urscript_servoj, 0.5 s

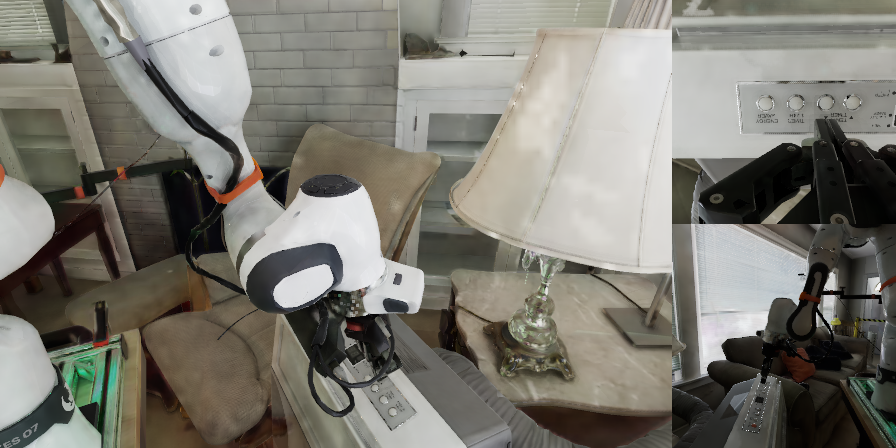R joints -31 14 18 -150 -14 177 -2, 475 -75 297, 22 0 -98, -3 100 -1, 0. Camera 240 -461 793, 35 82 -46, 91 -41 -2
servoj([-0.5479, 0.2374, 0.3214, -2.6259, -0.2507, 3.0846, -0.0315])
rq_move(254)

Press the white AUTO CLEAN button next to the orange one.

servoj([-0.2995, 0.1736, 0.2562, -2.6902, -0.3062, 3.0732, 0.2035])
rq_move(255)
